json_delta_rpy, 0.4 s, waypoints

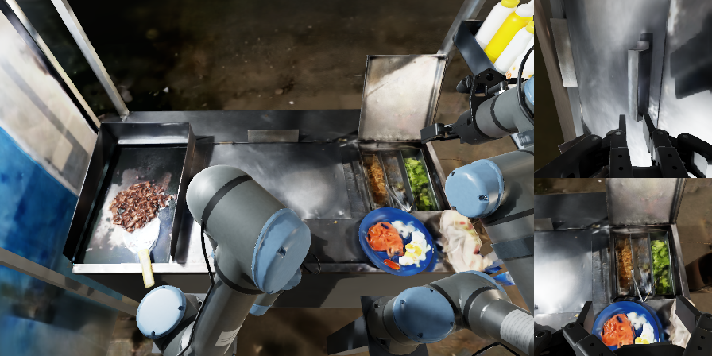R 362 -371 633, 47 0 -88, 1 -100 0, 88. L 328 64 277, 81 18 -57, -57 0 -82, 20. Camera -114 38 1181, 55 3 -83, 2 -100 -2

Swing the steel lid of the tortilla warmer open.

{"right": {"position": {"x": -5.2, "y": 1.2, "z": -13.3}, "rotation": {"roll": 0.2, "pitch": 1.1, "yaw": 0.0}}, "left": {"position": {"x": 22.8, "y": -0.5, "z": -15.6}, "rotation": {"roll": -0.1, "pitch": -0.1, "yaw": -0.1}}}
